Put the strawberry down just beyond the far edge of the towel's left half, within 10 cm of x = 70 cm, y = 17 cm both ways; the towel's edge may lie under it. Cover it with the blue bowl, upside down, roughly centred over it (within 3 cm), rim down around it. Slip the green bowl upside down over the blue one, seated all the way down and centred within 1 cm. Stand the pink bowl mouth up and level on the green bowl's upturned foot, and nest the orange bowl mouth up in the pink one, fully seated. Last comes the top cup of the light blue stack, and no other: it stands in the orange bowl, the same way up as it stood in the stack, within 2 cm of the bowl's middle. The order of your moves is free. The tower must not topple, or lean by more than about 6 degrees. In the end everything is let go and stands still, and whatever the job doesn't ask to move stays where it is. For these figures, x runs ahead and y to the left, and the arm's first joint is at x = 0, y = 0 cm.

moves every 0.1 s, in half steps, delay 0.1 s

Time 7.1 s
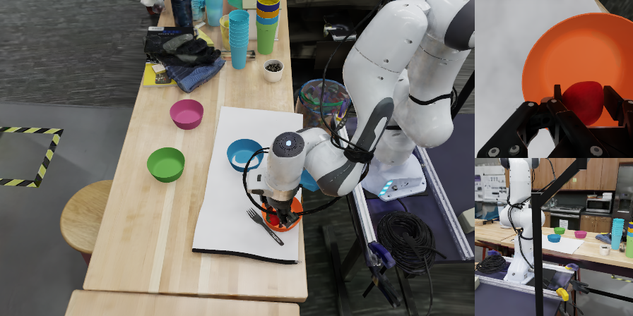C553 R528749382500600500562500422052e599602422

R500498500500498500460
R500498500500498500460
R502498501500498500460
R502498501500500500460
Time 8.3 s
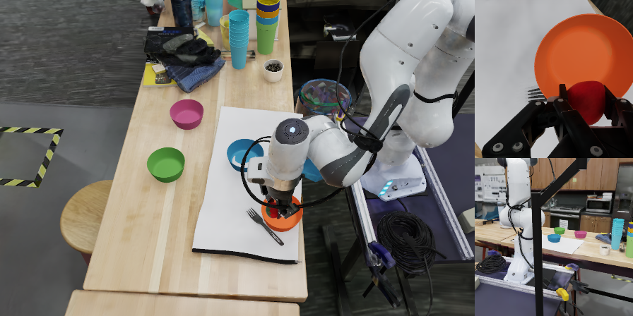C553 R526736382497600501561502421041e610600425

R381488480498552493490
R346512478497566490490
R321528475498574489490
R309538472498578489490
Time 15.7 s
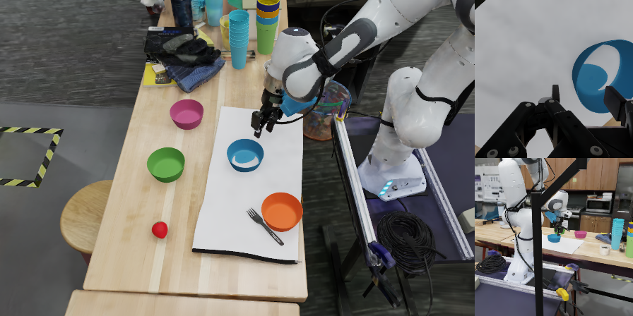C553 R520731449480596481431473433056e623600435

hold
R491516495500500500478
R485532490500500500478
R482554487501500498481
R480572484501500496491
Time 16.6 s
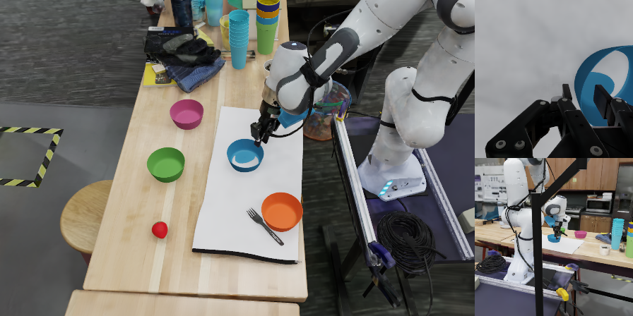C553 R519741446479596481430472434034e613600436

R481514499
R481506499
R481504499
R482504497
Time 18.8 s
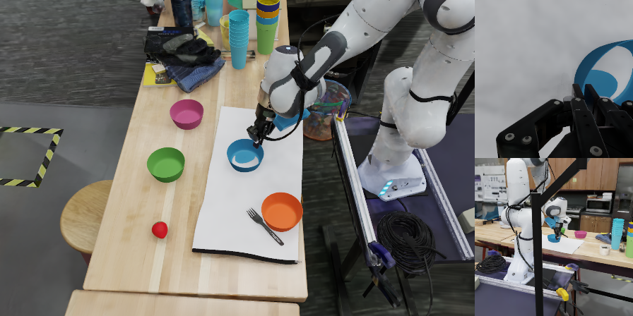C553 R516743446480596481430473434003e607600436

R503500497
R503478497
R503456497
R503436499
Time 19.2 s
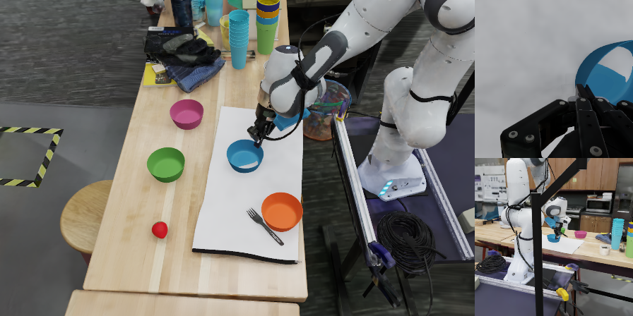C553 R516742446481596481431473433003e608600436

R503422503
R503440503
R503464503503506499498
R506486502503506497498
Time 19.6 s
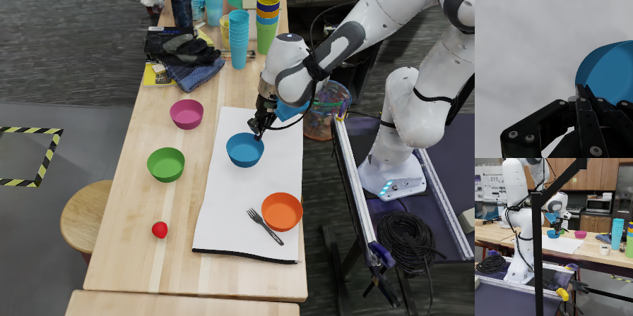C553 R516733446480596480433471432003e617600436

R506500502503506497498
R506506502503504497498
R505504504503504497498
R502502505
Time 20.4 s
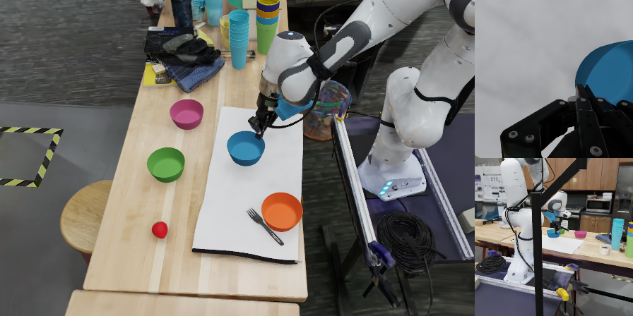C553 R517732446481596481431473433003e619600435

hold
R482498497500506500498
R467496492500512500498
R434490483500522500498
R402486476502528501498
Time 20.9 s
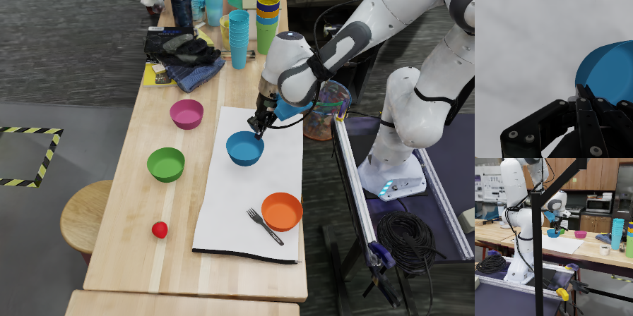C553 R516731445480596481428473436003e619600435

R371486468502538501498
R351488465501544498498
R339490462501546498498
R332492464501548498498
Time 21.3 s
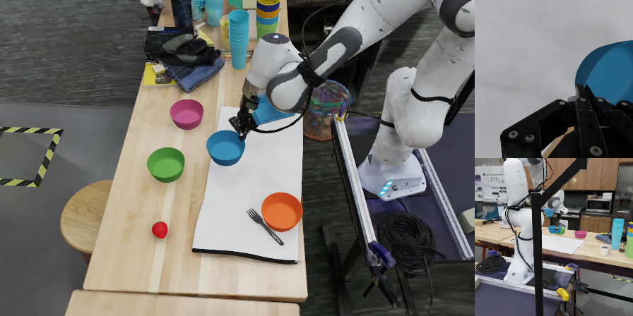C553 R501727439476596486417473451003e611600433

R327496464500550500498
R326500464498552499498
R336510465498548499498
R345518464498544499498
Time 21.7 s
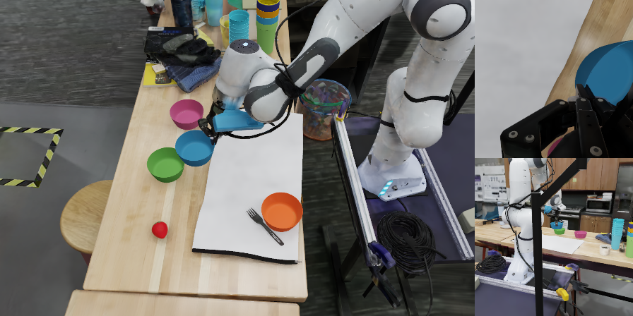C553 R479724433474596494408473473003e596603432

R373524469498536499498
R395526473499528497498
R429520484499518497498
R455512494499510497498
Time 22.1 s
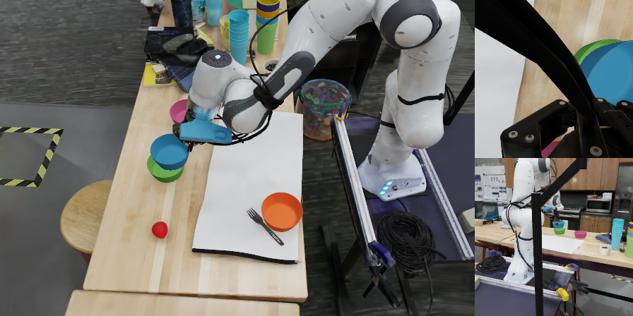C553 R462726428472596498405472491003e583607431

R474506501
R484502502
R489500502
R489502500
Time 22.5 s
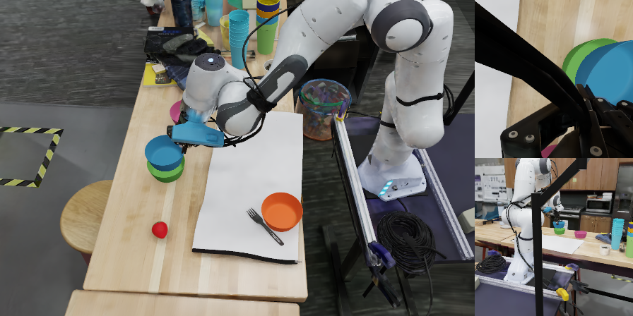C553 R459727428472596498404472494003e579609431

R490502498
R493504497
R496504499
hold
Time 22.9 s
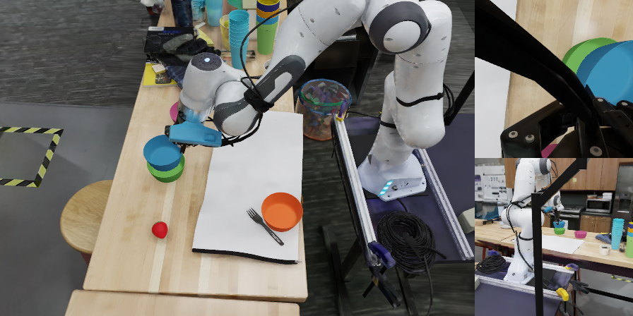C553 R458727428473596498404473493003e578609431

hold
hold
hold
hold
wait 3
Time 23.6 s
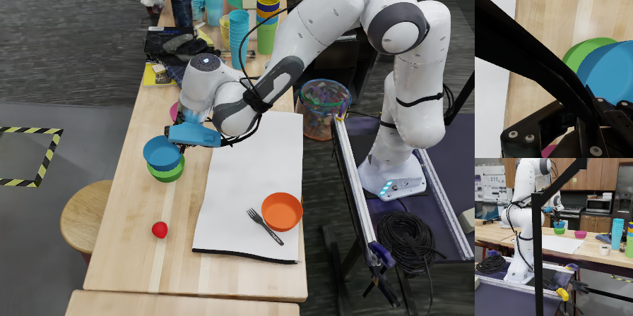C553 R458727428473596498404473494003e577610431

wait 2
R501514503
R500528504
R500548506
R498562506
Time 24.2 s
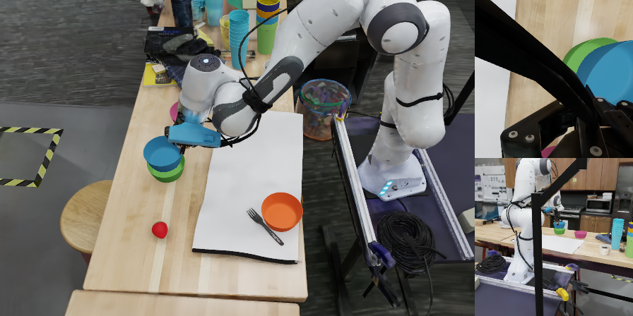C553 R458729428474597498404474495003e576610431

R495560507
R493552506
R493540506
R493530506
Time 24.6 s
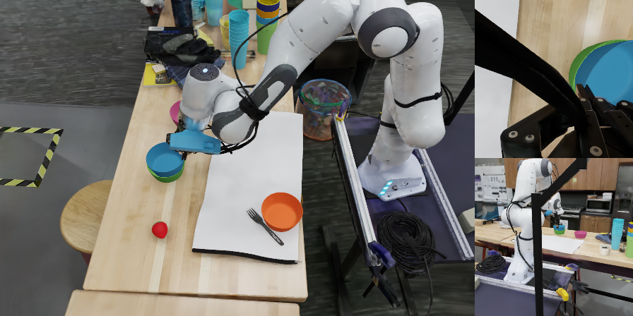C553 R458736428475597498403475495003e573612430

R493518506
R494512504
R496508505
R496506505
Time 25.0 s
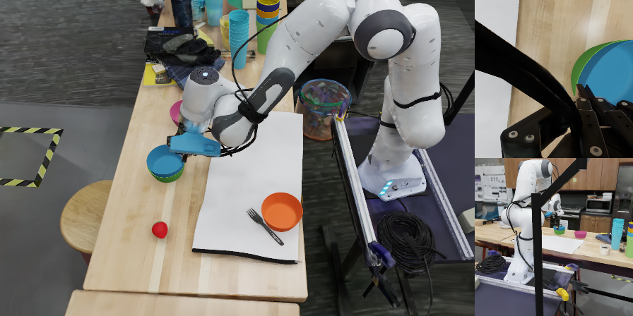C553 R458738428475597498403475495003e571613430

R496506505
R496506505
R498508506
R500506504
R503504503
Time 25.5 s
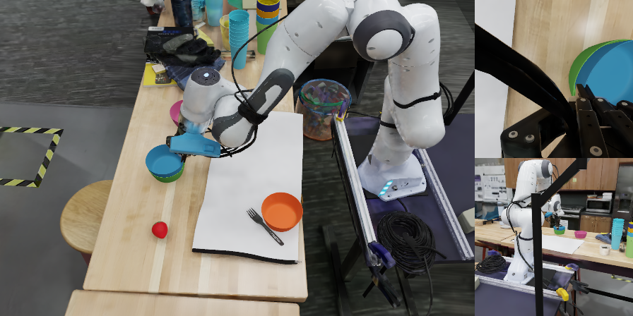C553 R457739429473596498404473494003e571614430

hold
hold
hold
hold
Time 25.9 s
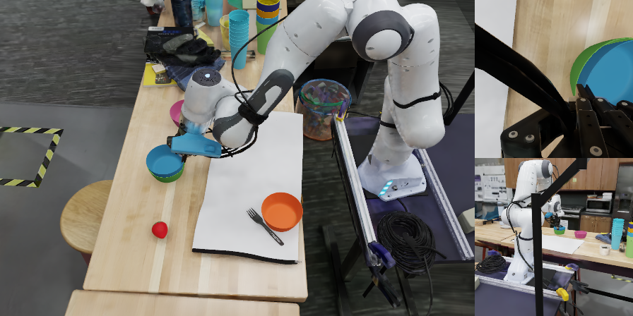C553 R458740429473596498404473494003e571614431

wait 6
R501496498500500500536
R501496498500500500536
R501496498500500500533
R501498498501500498524
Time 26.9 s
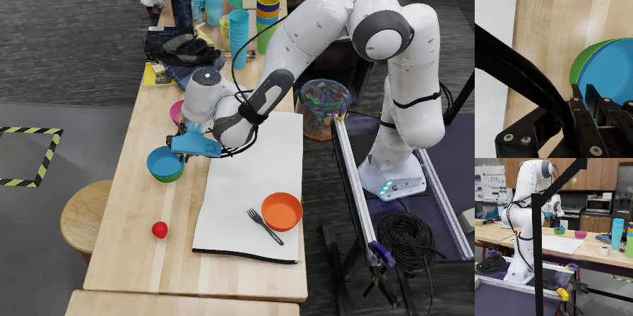C553 R457739429473596498404473494019e571614431

R502500501504502500514
R502502501511502500505
R501504503522506500500
R500506504530510501500
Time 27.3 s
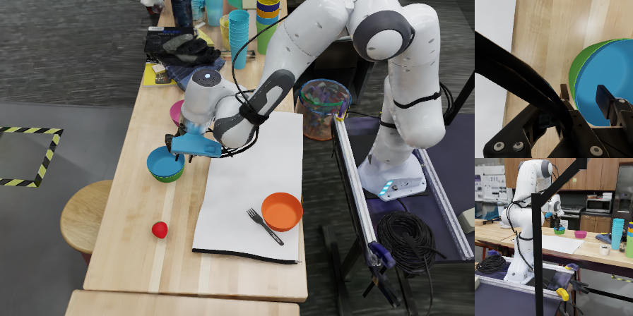C553 R457739429472596500404473493039e571614430

R500508506538514502500
R499510508544516502500
R498514512549518501500
R491514514551518502500
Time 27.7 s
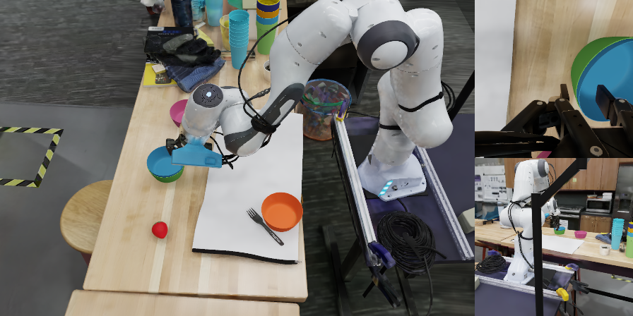C553 R459739429472594521404473492039e572614422

R483512517554518505500
R473508520555518506500
R469508520557518509500
R464506521557518509500
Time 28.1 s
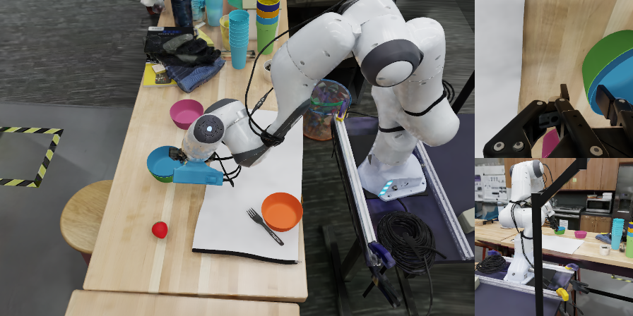C553 R461741429475587542403475493039e571616414

R462504520558518509500
R463502518558516509500
R461500517556514511500
R460498515553512512500
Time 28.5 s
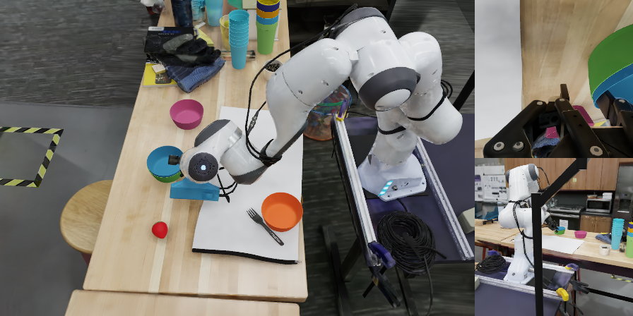C553 R462742431479574564403477495039e568622404

R461494513545508511500
R462492511537506510500
R464490510526504510500
R467488509518502509500
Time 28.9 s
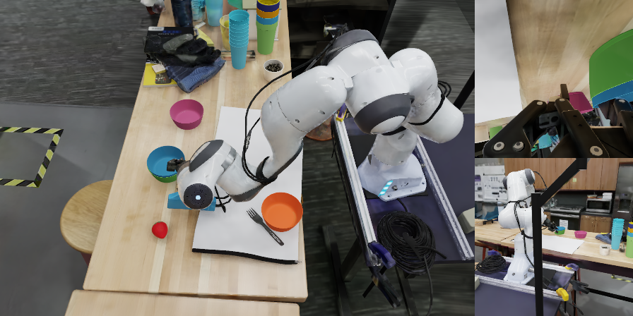C553 R461744431481561577403477495039e565629396

R469486508514500509500
R472484506512500509500
R474484505512500509500
R480490503509500505500
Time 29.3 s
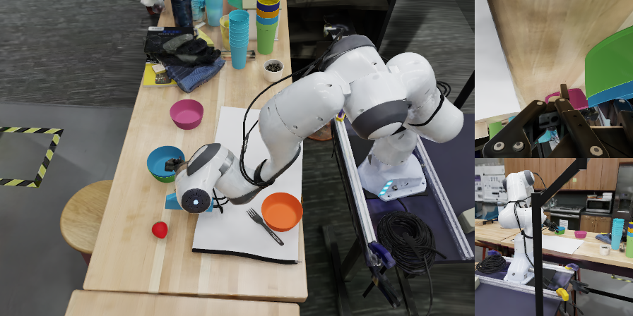C553 R459743432481558579403475495039e564631394

R485496499507498505500
R492500499
hold
hold
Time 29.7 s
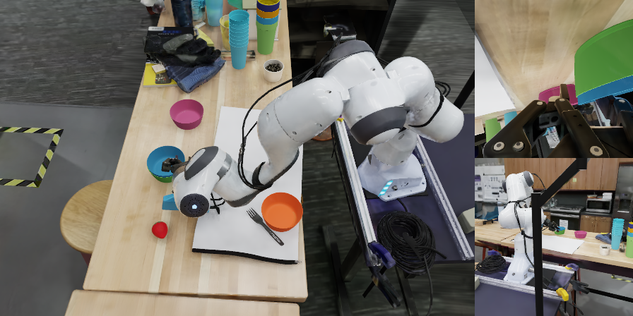C553 R456742432479555581404473493039e563633393

hold
hold
hold
hold
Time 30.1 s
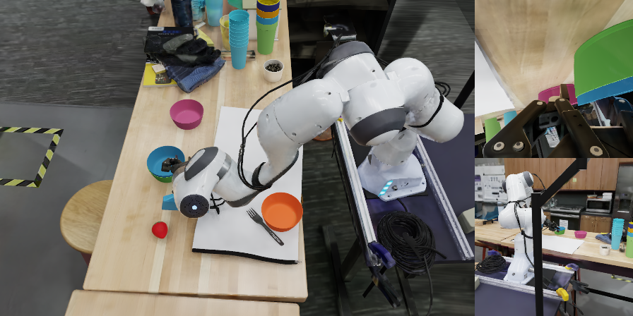C553 R456742433479554581404473493039e563633393

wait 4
R503500499498500499462
R503500499498500499462
R503498499498500499464
R503498499498500499474
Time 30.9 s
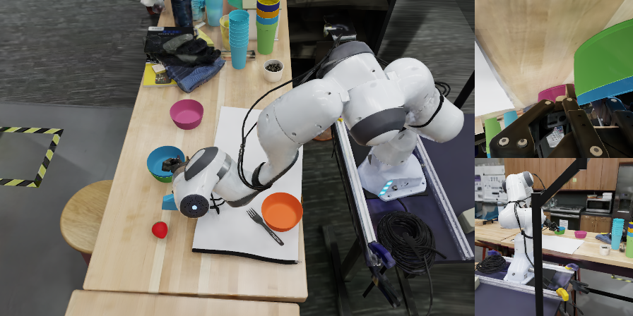C553 R456742433479554581404473493021e563633393

R504498500499500497484
R504500500499500497493
R504482500496500499493
R504464500493502497493
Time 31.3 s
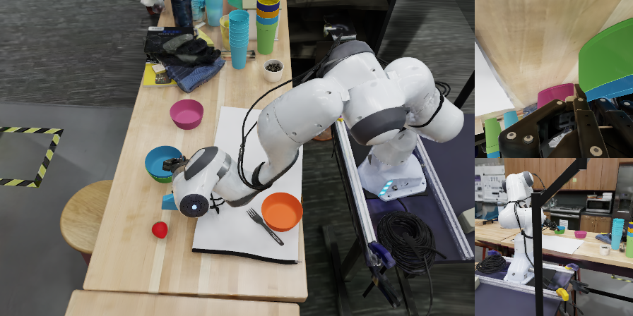C553 R456742432479555581404472493007e564632393

R504440500474504494493
R508426501454506491493e538422570
R512422492436508488493
R512426479424508491493
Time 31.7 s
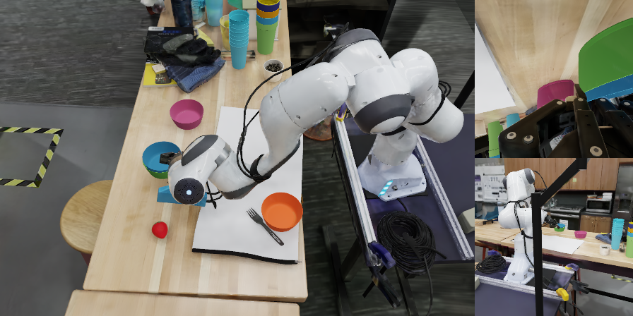C553 R455734432482564575404473499007e566627398

R514446452420508491493
R517468427417506492493
R515488403417506492493
R515502392419506493493
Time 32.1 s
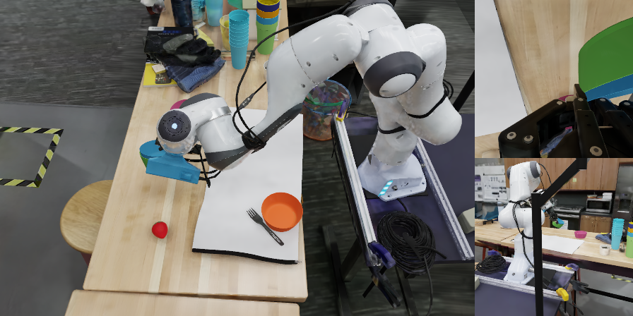C553 R457724426489589545403480515007e571617411

R512508391421506494493
R506508393421508494493
R505506397421508494493
R502502398423510494493
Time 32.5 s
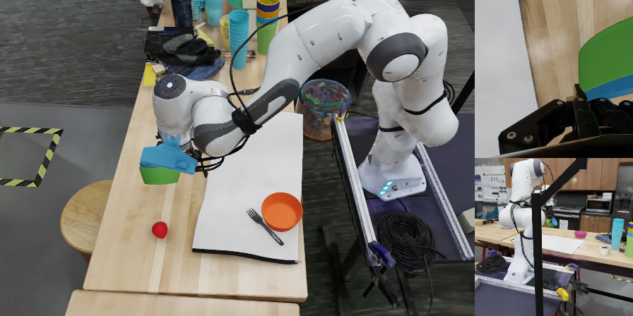C553 R460724407495600500403495525007e573614418

R502498400423510494493
R502498398424510492493
R505498397424510492493
R504500399423510490493
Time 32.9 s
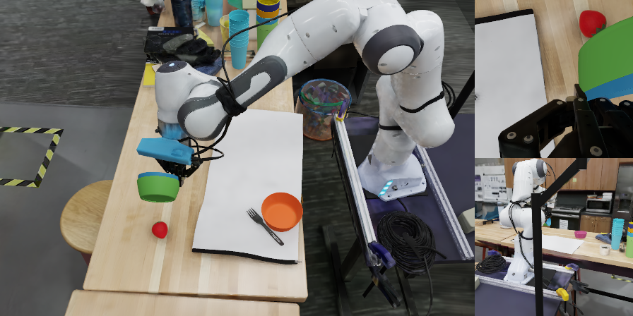C553 R460723393497594466405507529007e572614421

R504504401423510490493
R501506402423512490493
R496508402423512490493
R496508404423512490493
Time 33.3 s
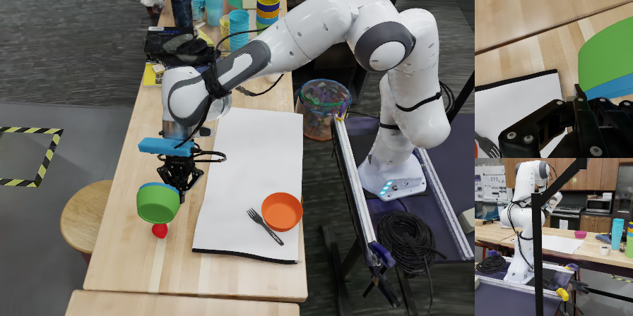C553 R462720377498573432407524528007e569616425

R493520416422512492493
R491530428422512492493
R487554456424514491493
R484572479427514489493
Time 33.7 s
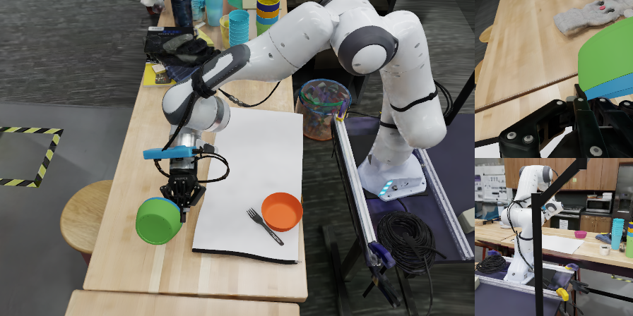C553 R464721363498542409409537520007e562622428

R481574495439512492493
R473568503449510493493
R470556501467508498493
R468548499479506498493
